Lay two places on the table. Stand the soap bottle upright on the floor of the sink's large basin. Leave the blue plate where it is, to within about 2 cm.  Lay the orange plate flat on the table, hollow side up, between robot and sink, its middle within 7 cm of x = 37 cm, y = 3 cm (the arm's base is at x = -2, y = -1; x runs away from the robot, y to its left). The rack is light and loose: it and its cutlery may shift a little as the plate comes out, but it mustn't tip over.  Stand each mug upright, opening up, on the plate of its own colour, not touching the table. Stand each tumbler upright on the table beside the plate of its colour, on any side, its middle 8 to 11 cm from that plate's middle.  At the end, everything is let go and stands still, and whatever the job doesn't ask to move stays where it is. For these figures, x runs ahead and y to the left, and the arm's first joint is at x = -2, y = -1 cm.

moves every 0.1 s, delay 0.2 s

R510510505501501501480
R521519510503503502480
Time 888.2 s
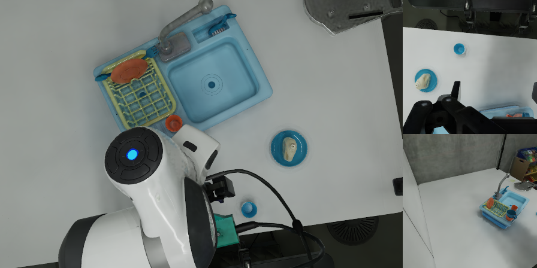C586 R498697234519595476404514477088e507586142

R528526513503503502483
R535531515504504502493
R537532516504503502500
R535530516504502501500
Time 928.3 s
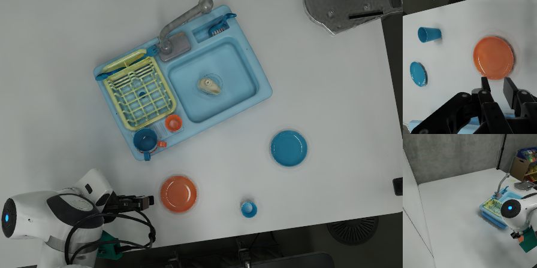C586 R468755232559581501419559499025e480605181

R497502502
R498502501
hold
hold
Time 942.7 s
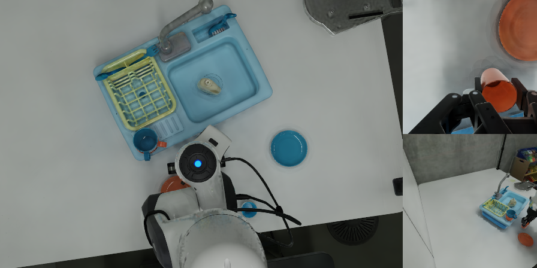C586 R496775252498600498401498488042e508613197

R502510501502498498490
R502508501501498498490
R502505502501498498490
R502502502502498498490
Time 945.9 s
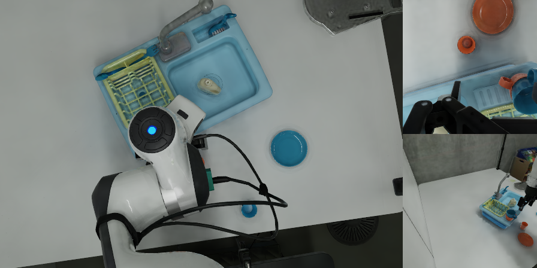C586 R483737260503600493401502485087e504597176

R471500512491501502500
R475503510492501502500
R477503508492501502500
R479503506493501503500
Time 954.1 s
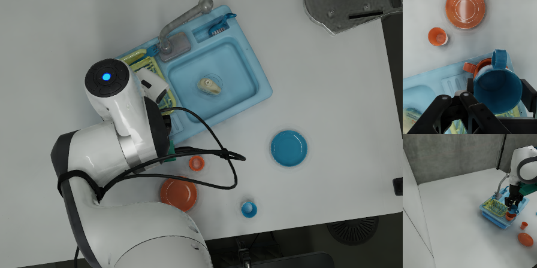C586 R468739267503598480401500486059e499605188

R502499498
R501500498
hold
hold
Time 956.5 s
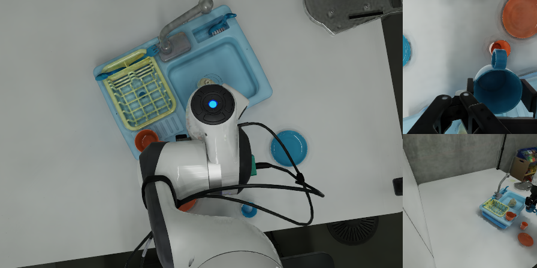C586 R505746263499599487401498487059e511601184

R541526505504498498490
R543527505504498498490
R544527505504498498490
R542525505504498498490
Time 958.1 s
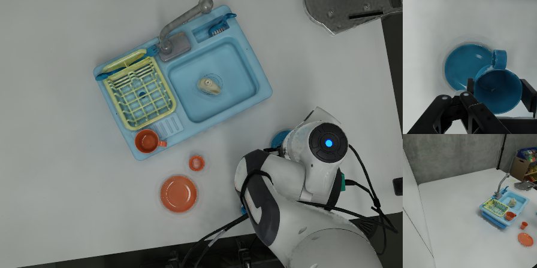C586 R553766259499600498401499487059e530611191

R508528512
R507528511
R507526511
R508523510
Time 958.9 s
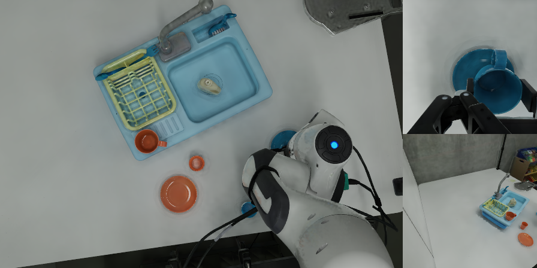C586 R557774259498600499401498487059e534618196

R507516509
R507513509
R506511508
R506510508
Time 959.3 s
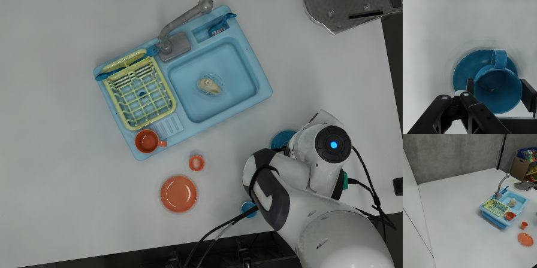C586 R557776259498600499401498487059e535619197

R506510508
R505510506
R504508505
R502505503
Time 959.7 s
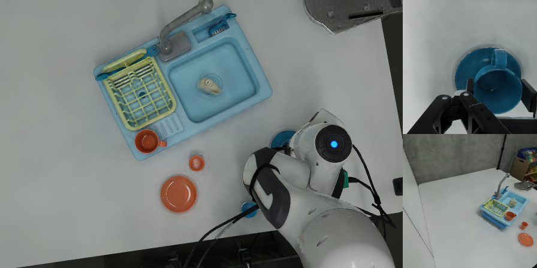C586 R558778261499600499401499487059e535620198

R501501501
hold
R499497499
R499497499
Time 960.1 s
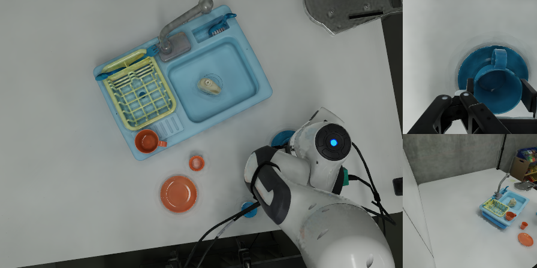C586 R559780262499600500401499486059e536623199

R499497499
R499497499
R499497499
R499497499
R499497499
R499497499
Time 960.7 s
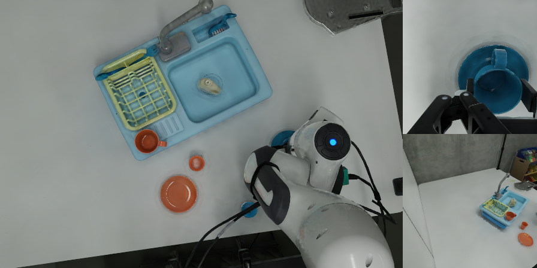C586 R559780262500600500401499485059e536623199

R499497498500501500529
R499496498500501500529
R495482493500501500529
R492467487500501500522
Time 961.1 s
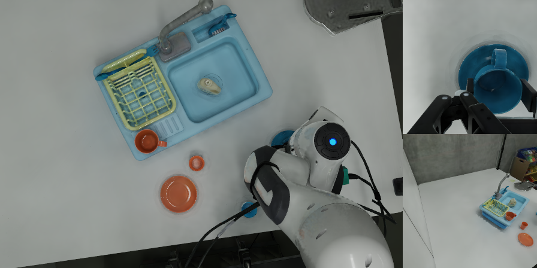C586 R559779262500600500401500485062e535622199

R483467474500500500513
R475472463499500500505
R474481461
R472488458
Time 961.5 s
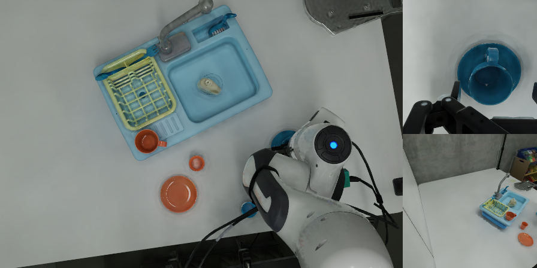C586 R558773260500600501401500485088e534617196

R472491458
R475493462
R475492461
R474491460
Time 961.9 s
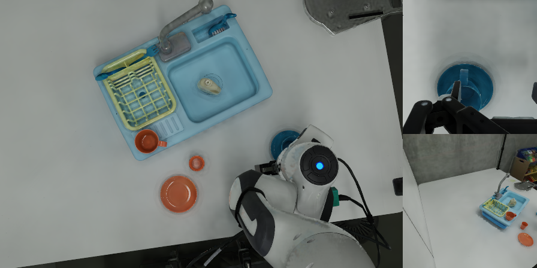C586 R549770249500600499401500485087e529611191

R477491465
R476490463
R476490465
R478490466
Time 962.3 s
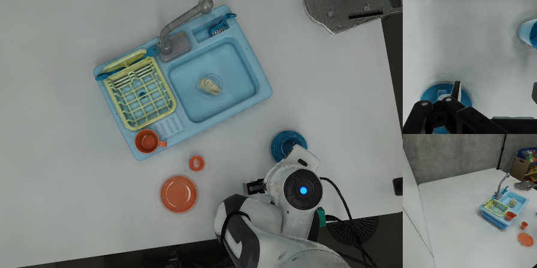C586 R542769239500600499401500485087e526606188

R484492476
R487492480
R490493484
R491494485
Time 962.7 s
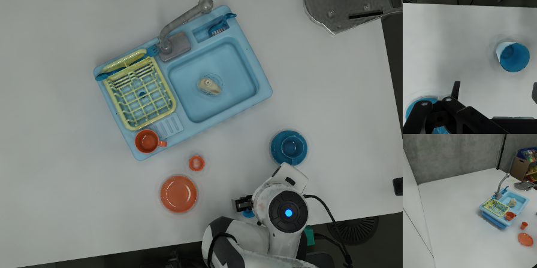C586 R536768230500600499401500485087e523603184

R491494486
R492495488
R493495490
R494495492
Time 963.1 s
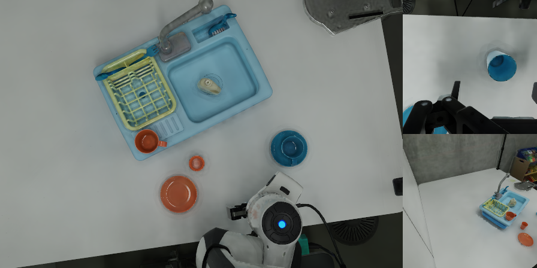C586 R533767226500600499401500485087e521602183

R495495492
R495495493
R497496495
R498496497
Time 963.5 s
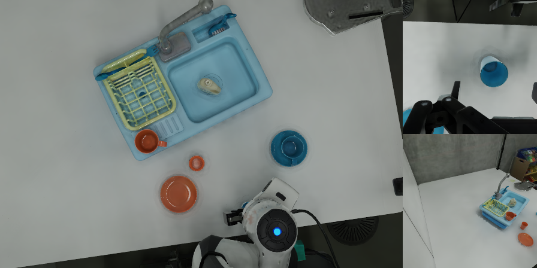C586 R531767223500600499401500485087e520601182

R500497499
R500497500
R500497501
R500497501
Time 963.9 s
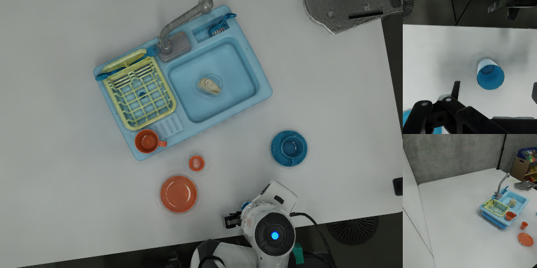C586 R530766222500600499401500485087e520600181

R500497501
R500498500
hold
hold
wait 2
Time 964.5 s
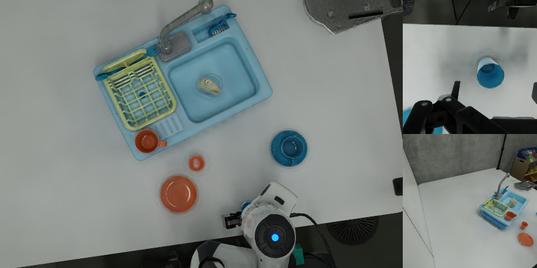C586 R530765222500600500401500485087e519600180

hold
R501510502500501500492
R502520502500501500492
R501527502500500500494
R501533501
R501534501
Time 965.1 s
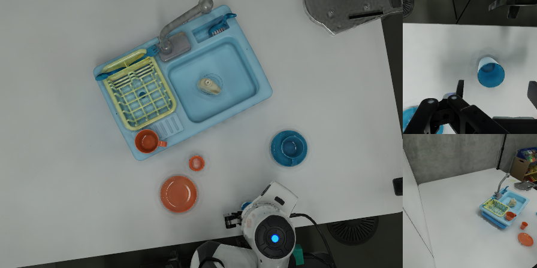C586 R530766222500600501401500486079e520600181

R502528503
R502525504
R502522505
R502521505
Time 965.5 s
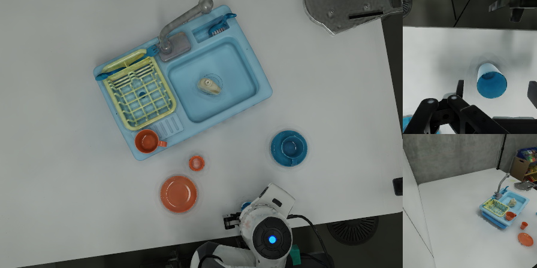C586 R530772221500600501401500486079e521605187

R502521504
R501521503
R501521503
R501519503
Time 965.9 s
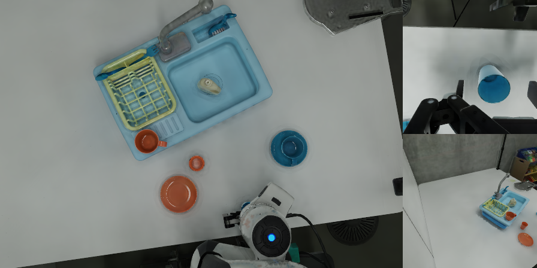C586 R530775221500600501401500486079e522607190

R502516503
R502513503
R502511503
R501510504
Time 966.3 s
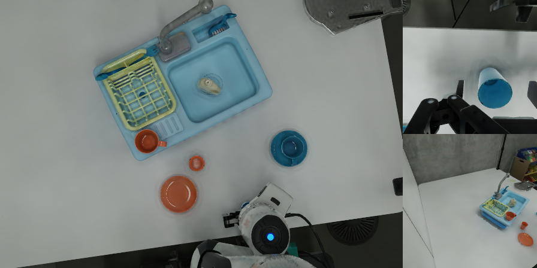C586 R530777221500600501401500485079e522609192

R501510503
R501510503
R500508502
R500505501
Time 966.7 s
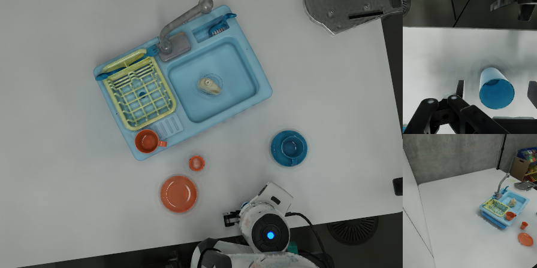C586 R530778222500600500401500486079e522610193

R500502501
hold
R500498500
R500497499
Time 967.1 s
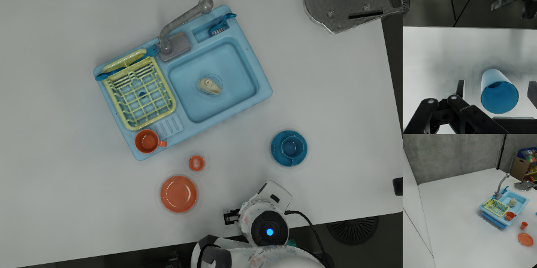C586 R530780222500600500401500486079e522612195

R499497499
R499497499
R499497499
R499497499
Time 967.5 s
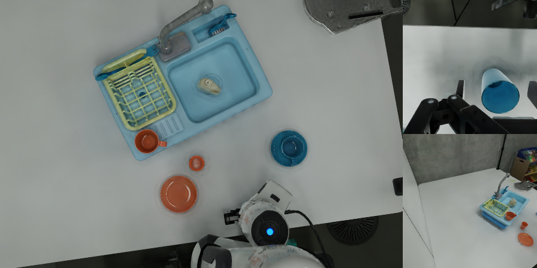C586 R530781222500600500401500486079e522613195

R499497499
R499497499
R500497499500501500460
R500497499500501500460
R500497499500500500460
R500498498500500500460
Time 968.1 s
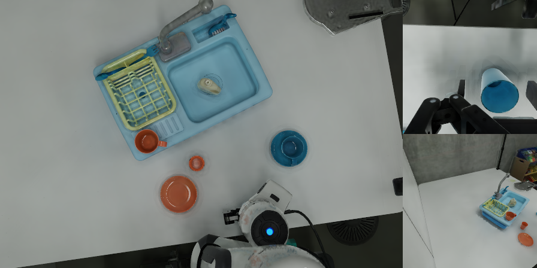C586 R530780222500600500401500486072e522612195

R500499499500500500460
R500500499500500500460
R500500500500500500460
R500500500500500500460
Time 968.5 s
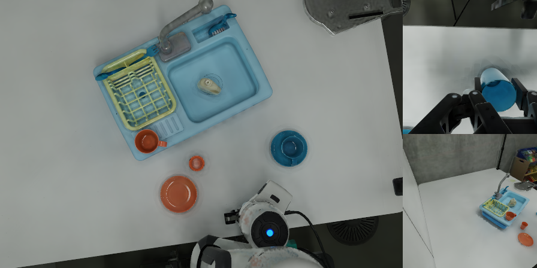C586 R530780222500600500401500486042e522612195

R500500500500500500460
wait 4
R499493496
R498485493
R498477493
R499470494
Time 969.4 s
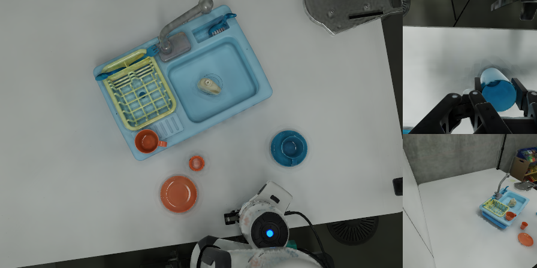C586 R530779222500600500401500486042e522611194

R499475496
R500483496
R500491496
R500497496
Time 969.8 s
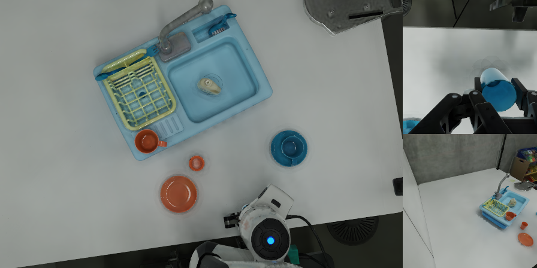C586 R530773221500600502401501486042e521606189

R500500496
R501500497
hold
hold
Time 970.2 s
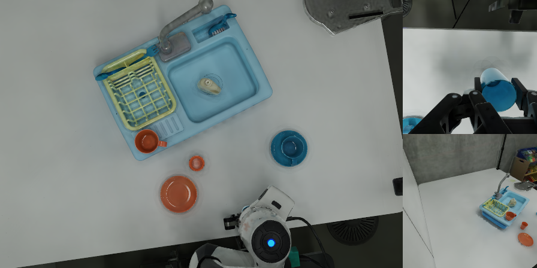C586 R529772220500600501401501486042e520604187

R502499502
R502500502
R502500502
R501501502
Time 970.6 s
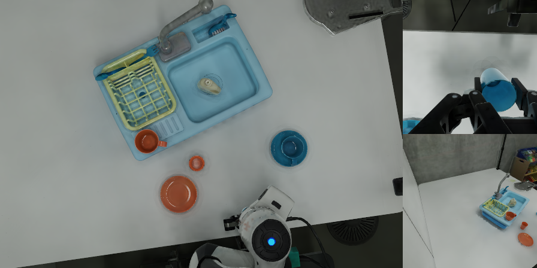C586 R529771220500600500401500486042e520604186

hold
hold
hold
hold
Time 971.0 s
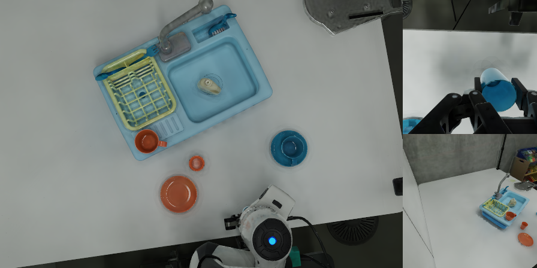C586 R530771220500600500401500486042e520604186

hold
R509503511
R518505523
R525506531
R530509537
R531511536
R528514532
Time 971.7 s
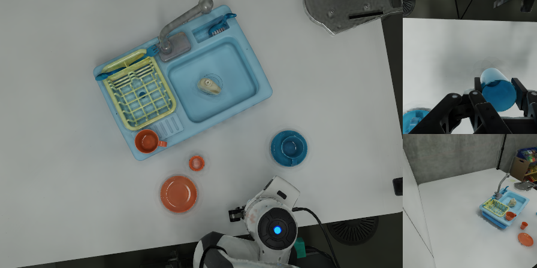C586 R534770226501600500401501486042e521604186

R521514526
R515518520
R510520515
R507521512
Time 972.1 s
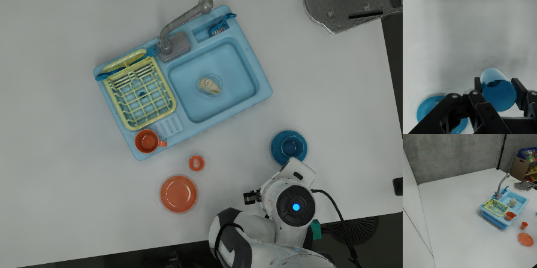C586 R542771235502600500401502486042e524607189

R506521510
R505519509
R504517508
R504516507
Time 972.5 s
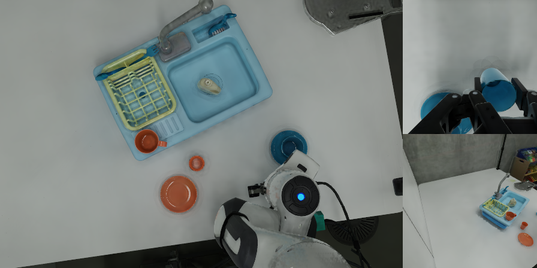C586 R545774239502600500401502486042e526610192

R504516507
R504515506
R502513504
R501511502
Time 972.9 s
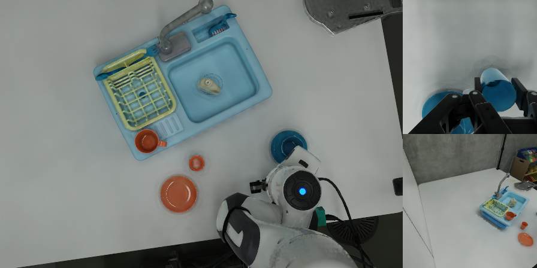C586 R546776241502600500401502486042e527612194

R500509501
R499508500
R499508500
R500507500
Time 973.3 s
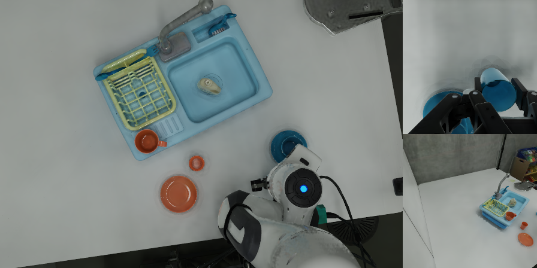C586 R547778241502600500401502486042e528614195

R500506500
R500503501
R500501501
hold
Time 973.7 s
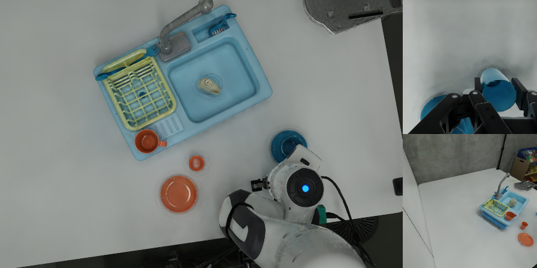C586 R546779241500600500401500486042e530615195

hold
hold
hold
hold
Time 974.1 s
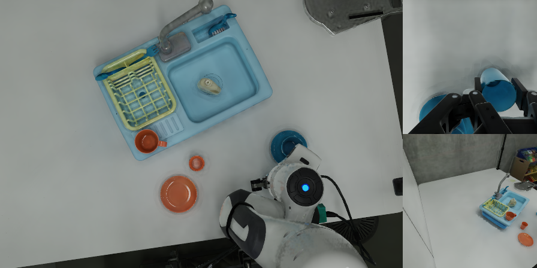C586 R546780241500600500401500485042e530615195

R500498500500501500540
R500497500500501500540
R499478500500501500540
R497459501500500500538
